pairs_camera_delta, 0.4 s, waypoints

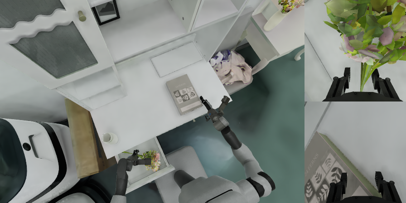R 370 -15 1190, -13 -58 80, 76 46 46, 49. L -112 407 1277, 21 5 98, -8 100 -3, 37. Camera 1200, 1 -27 -96

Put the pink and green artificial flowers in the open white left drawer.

R: grip=-1 | L: position x=+3 y=+4 z=+9 rotation rx=+0.3 ry=-2.1 rz=+1.5 grip=-37
